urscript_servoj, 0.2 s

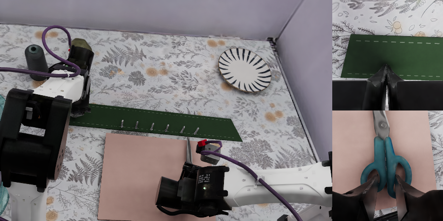R joints 73 95 56 -53 38 94, 152 -72 42, 58 -22 -79, -35 -94 0, 27. L joints -14 113 75 -28 -4 -7, 408 215 20, 40 -3 -92, -9 -100 -1, 0. Camera -112 203 858, 52 -25 -82, -13 -97 22
servoj([1.2668, 1.6637, 0.9766, -0.9206, 0.6567, 1.6465]) # right
rq_move(178) # right
servoj([-0.2394, 1.9720, 1.3074, -0.4933, -0.0615, -0.1261]) # left
rq_move(255) # left

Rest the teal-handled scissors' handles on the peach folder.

servoj([1.2341, 1.6711, 0.9381, -0.8466, 0.6530, 1.6068]) # right
rq_move(255) # right
servoj([-0.2374, 1.9890, 1.2951, -0.4601, -0.0588, -0.1238]) # left
